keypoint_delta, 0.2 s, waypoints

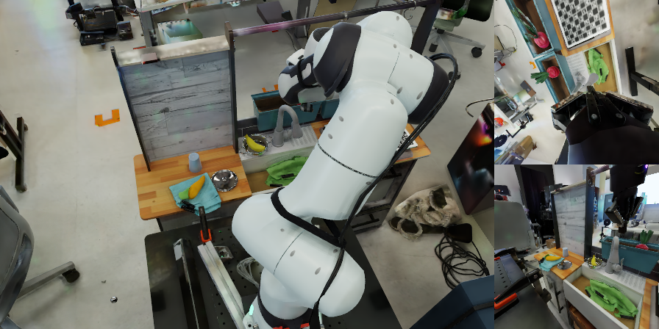R 191 904 953, -3 97 26, -6 26 -96, 0. Camera 1166, 0 79 62, 100 0 0

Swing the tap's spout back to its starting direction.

R528532548487503487494500495
